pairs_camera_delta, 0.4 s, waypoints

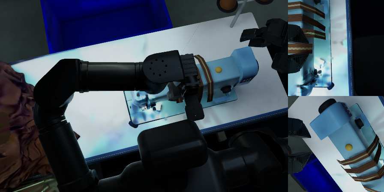R 361 -195 1029, -30 -3 95, -89 -35 -29, 33. L 121 1 1023, 6 18 98, -98 21 2, 22. Camera 1252, 0 -31 -95

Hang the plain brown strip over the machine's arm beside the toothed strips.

R: grip=+1 | L: position x=+7 y=+39 z=+34 rotation rx=-4.9 ry=+0.6 rz=-0.3 grip=-22
